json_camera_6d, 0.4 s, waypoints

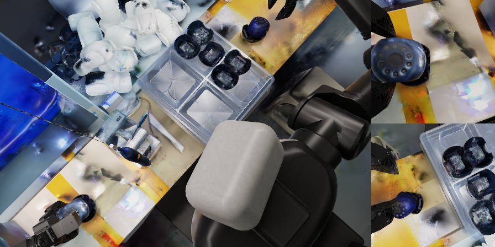R 311 -390 964, -16 34 93, -40 -88 26, 47. L -409 326 979, 6 -5 100, 50 87 1, 76. Camera 1112, 0 -18 -98
{"right": {"position": [0.311, -0.390, 0.964], "rotation": [-0.905, 0.327, -0.273, -0.396, -0.882, 0.256], "gripper": 0.047}, "left": {"position": [-0.409, 0.326, 0.979], "rotation": [0.866, -0.494, -0.075, 0.497, 0.868, 0.015], "gripper": 0.076}}

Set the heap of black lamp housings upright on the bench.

{"right": {"position": [0.225, -0.275, 0.907], "rotation": [-0.827, 0.215, -0.520, -0.480, -0.750, 0.454], "gripper": 0.034}, "left": {"position": [-0.349, 0.293, 0.907], "rotation": [0.881, -0.418, -0.220, 0.465, 0.849, 0.249], "gripper": 0.064}}
